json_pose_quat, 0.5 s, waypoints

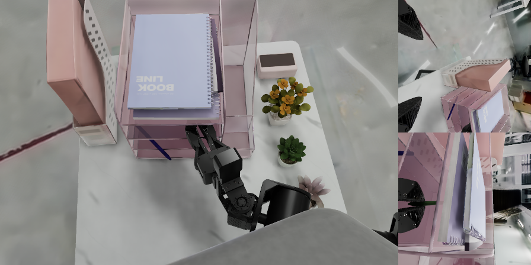R 500 7 163, 94 28 -18, 28 -96 0, 6. L 265 448 373, 75 -29 -59, -36 -93 -1, 92. Camera 142 33 885, 41 -4 -91, -11 -99 0
{"right": {"position": [0.500, 0.007, 0.163], "rotation": [0.091, -0.759, -0.109, -0.635], "gripper": 0.006}, "left": {"position": [0.265, 0.448, 0.373], "rotation": [0.081, 0.877, -0.166, 0.444], "gripper": 0.092}}

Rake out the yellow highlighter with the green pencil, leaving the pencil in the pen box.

{"right": {"position": [0.493, 0.010, 0.164], "rotation": [0.109, -0.758, -0.131, -0.630], "gripper": 0.000}}
